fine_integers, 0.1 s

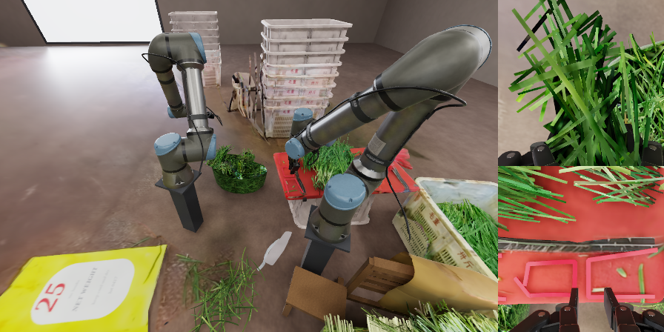R 253 -150 67, 0 0 -100, -90 -44 0, 30. L 487 522 -49, 0 -1 -100, -2 -100 1, 67. Camera -533 -241 745, 70 29 -65, 38 -92 0
25345,-15038,6650,26654,-16595,76,3047,48736,52215,-4920,31351,-348,-12,6672

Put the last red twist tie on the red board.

25352,-14921,12128,26672,-16609,83,7044,48727,52208,-4928,31354,-352,-4,2830
